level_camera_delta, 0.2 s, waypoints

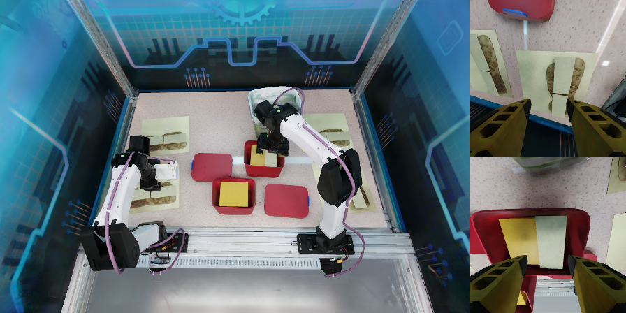R 109 832 465, -3 100 5, 99 4 -11, 59. L -329 857 377, -2 98 21, 13 21 -97, 53. Camera 975, -3 88 48, 100 4 0

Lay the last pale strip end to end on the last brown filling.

R503500502500497500501 L500500500500500500501
